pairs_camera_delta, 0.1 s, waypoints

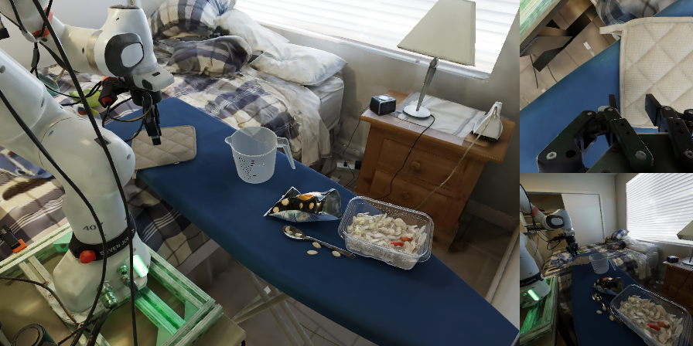R -294 -103 993, 2 77 63, -18 -62 76, 40. Camera 624, -1 -78 -63

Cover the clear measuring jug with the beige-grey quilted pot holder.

position x=+0 y=+41 z=+33 rotation rx=-0.9 ry=-0.6 rz=+0.5 grip=-1
